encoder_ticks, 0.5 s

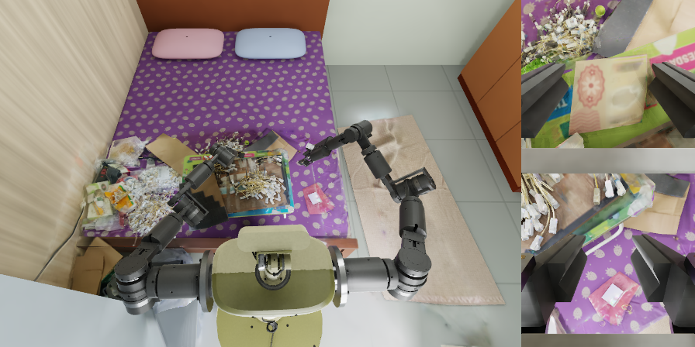R joints -23 67 43 -68 68 84 -28, 593 -193 158, 27 39 -88, 85 -52 4, 38. L joints -143 -104 136 -33 -17 53 -23, 726 160 21, 49 -16 -85, -31 -95 0, 67. Camera -135 26 1299, 50 -1 -87, -3 -100 -1
1790,2806,2541,1280,2817,3005,1729,38,425,865,3596,1668,1859,2653,1788,67

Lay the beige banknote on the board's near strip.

1790,2810,2540,1280,2816,3006,1731,40,411,868,3647,1697,1815,2626,1776,62
